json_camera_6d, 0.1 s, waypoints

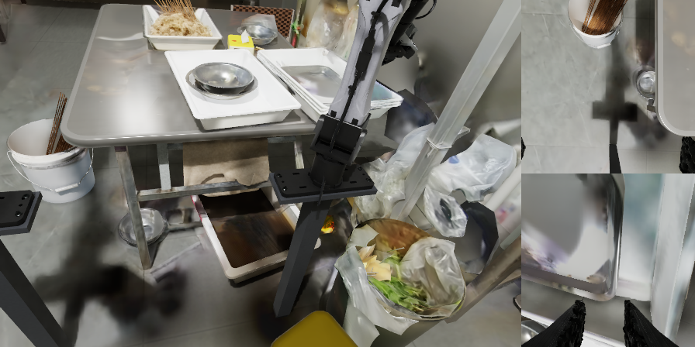R 261 -268 785, -27 48 83, 32 86 -40, 27. L -547 -336 470, -22 37 90, 96 -8 27, 94. Camera 427, 12 -76 -64
{"right": {"position": [0.261, -0.268, 0.785], "rotation": [0.909, -0.161, 0.385, 0.320, 0.861, -0.395], "gripper": 0.027}, "left": {"position": [-0.547, -0.336, 0.470], "rotation": [-0.171, -0.925, 0.340, 0.961, -0.080, 0.266], "gripper": 0.094}}

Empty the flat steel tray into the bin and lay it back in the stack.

{"right": {"position": [0.263, -0.271, 0.789], "rotation": [0.914, -0.171, 0.369, 0.315, 0.871, -0.377], "gripper": 0.028}, "left": {"position": [-0.546, -0.336, 0.470], "rotation": [-0.171, -0.925, 0.340, 0.961, -0.080, 0.266], "gripper": 0.094}}
